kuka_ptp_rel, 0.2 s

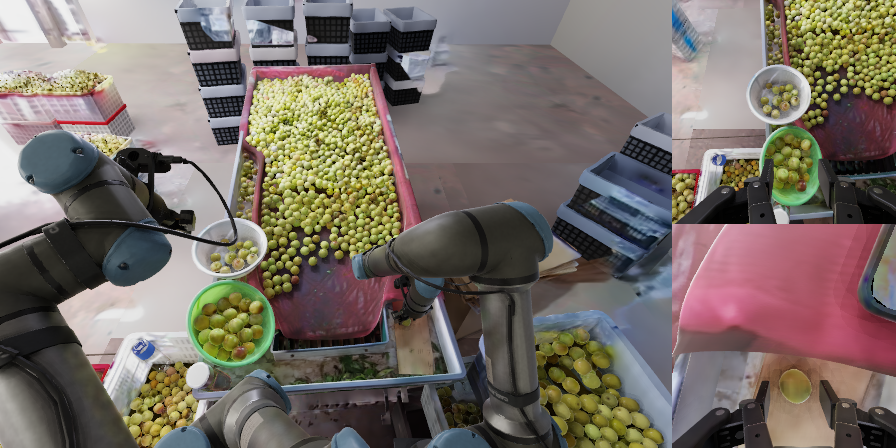R joints -75 -131 -106 -206 -89 178, 451 -279 37, 15 0 -99, 28 -96 4, 49. L joints -46 -54 -110 -86 72 40, 372 308 577, 48 -1 -88, 0 -100 1, 45. Camera -81 -9 1083, 68 -2 -73, 0 -100 2

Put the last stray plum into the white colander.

R: PTP_REL {A1 0.00, A2 -1.12, A3 0.31, A4 0.71, A5 0.03, A6 -0.02}
R: GRIP(49.6)
